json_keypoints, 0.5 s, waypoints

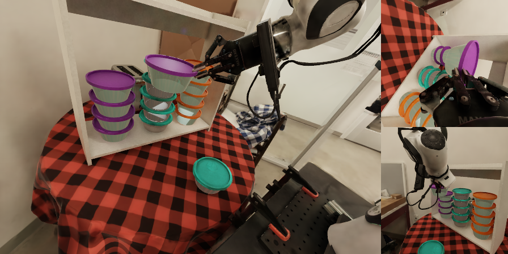R 497 107 375, 55 59 -59, 41 43 81, 11. Camera 178 415 494, 57 -61 -56, -59 -77 24
{"arm": {"points": [431.0, 36.5, 445.9, 490.7, 100.8, 362.5, 503.4, 114.0, 387.7]}}

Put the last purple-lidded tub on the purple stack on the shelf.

{"arm": {"points": [540.8, 136.4, 436.0, 607.3, 197.1, 356.0, 616.1, 205.3, 372.1]}}
